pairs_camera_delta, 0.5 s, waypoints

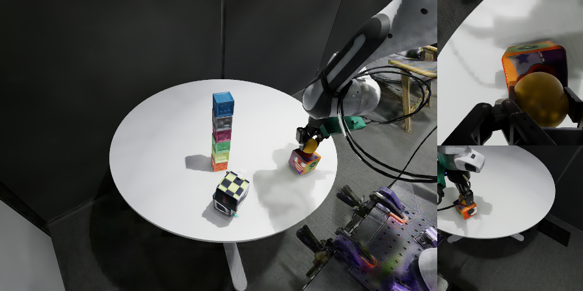R 334 2 821, -1 71 71, -97 17 -19, 56. Camera 687, 1 -71 -71

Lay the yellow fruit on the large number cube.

position x=+1 y=+0 z=-16 rotation rx=+0.2 ry=+1.1 rz=+0.8 grip=-41
